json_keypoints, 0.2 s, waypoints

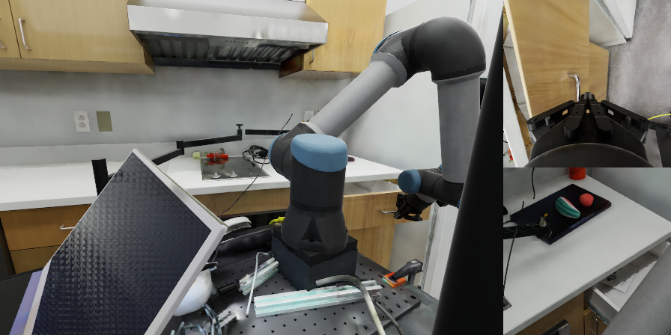R 142 -586 80, 59 -15 -80, -78 18 -60, 1. Camera -387 362 503, 86 -45 -24, -46 -89 0
{"arm": {"points": [71.8, -568.7, 175.4, 150.4, -588.0, 86.2, 134.0, -584.2, 73.4]}}

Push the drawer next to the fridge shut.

{"arm": {"points": [140.6, -584.5, 171.4, 221.1, -603.6, 83.9, 205.8, -599.9, 71.3]}}
